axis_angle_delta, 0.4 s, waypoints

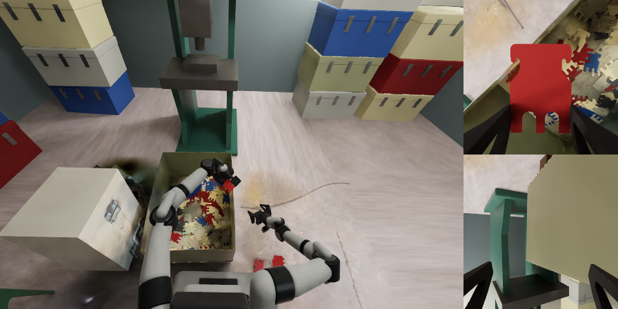R 498 -200 315, 77 46 -45, -51 86 1, 88. L 571 -14 492, 9 -12 -99, -76 64 -15, 53. Camera -45 -35 1349, 69 -1 -72, 2 -100 3

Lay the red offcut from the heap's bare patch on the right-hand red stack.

right position: 2.6 10.2 13.8; rotation: -0.13 -0.48 0.87 17.6; gripper: 9.0
left position: 0.0 0.0 0.0; rotation: 0.67 -0.15 0.72 0.1; gripper: 4.2
